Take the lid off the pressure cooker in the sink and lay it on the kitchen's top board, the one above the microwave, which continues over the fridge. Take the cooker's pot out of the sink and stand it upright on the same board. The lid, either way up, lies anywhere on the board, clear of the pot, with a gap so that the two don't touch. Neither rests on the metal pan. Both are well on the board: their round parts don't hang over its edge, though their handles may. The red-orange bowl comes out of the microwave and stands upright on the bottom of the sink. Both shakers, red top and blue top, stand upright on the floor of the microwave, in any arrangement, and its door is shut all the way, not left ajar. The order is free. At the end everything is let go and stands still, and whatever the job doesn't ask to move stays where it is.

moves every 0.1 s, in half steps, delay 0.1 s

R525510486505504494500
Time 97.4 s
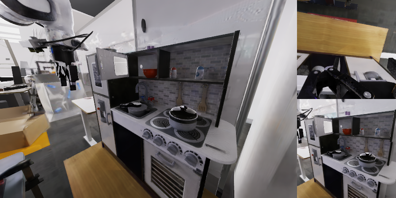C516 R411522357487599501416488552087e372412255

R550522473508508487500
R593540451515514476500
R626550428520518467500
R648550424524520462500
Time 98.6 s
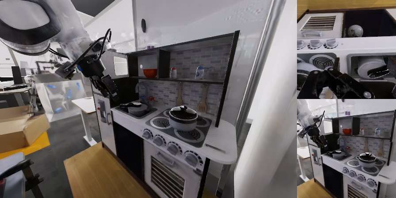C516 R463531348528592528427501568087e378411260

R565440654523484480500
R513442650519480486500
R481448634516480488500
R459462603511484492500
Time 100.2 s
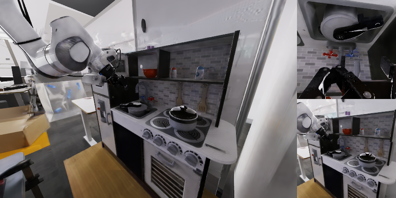C516 R465530392533573560413498549063e399418282

R538552544496456515460e729608392
R530508537496462511463e697602355
R524480532494464509461e665600347
R524460529498466507470e635596357
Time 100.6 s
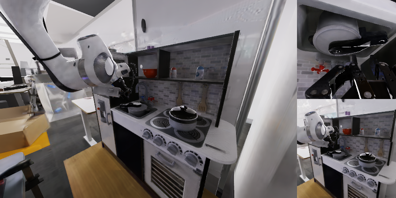C516 R467542394517578560406495533025e423428277

R526456525502474503480e596576391
R520468520506482501490
R508488514504488502500
R500498510500492500500
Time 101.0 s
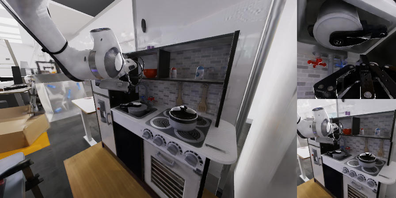C516 R471537397509579561403493524000e436436262

R499498506499494498500
R504494502
R507496500
R508498497
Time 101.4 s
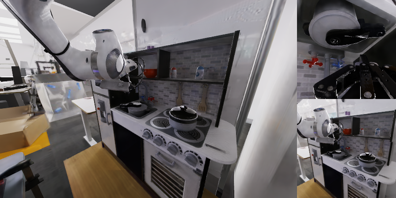C516 R470537398507579562403492521000e438439261

R505500496
R502500496
hold
hold
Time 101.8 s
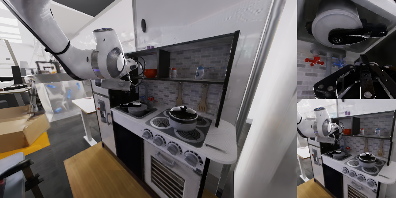C516 R471537398507579561402493521000e438439261

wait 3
R487520522500492500500
R478540547500486500500
R464566579500476500500
R459586606501470502500
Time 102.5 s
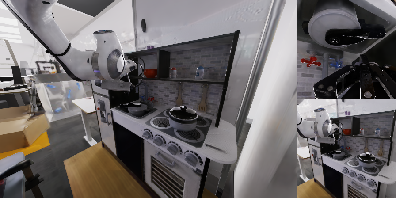C516 R469539400505579561402494517000e440441263

R469594598501476502500
R482596583502482503500
R496582541503490500500
R504566509e514534532
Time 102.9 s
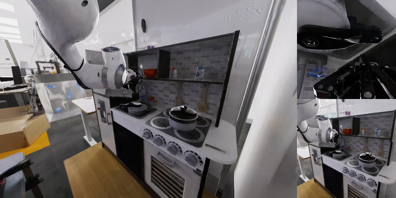C516 R462551411497579561400492505000e447452271

R496540475
R487516452
R475504434
R471498417
